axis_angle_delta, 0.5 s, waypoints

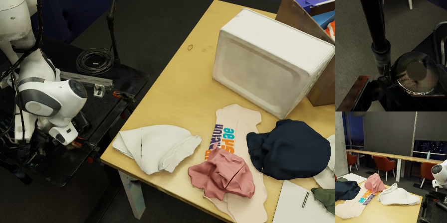R 174 -252 25, -46 -54 -70, -77 64 1, 69. Camera 798 -373 794, -30 54 -79, 87 49 0

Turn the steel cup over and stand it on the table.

position: 0.7 -0.3 0.1; rotation: -0.79 0.19 0.58 0.8; gripper: 3.0
